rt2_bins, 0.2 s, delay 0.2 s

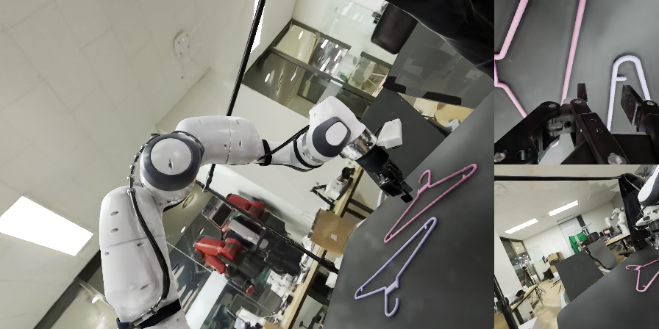R 634 -76 87, -4 32 -95, -99 -15 -1, 40. Camera -60 -582 365, 68 71 17, 47 -24 -85

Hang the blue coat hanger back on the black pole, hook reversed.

0 125 134 129 126 129 132 139
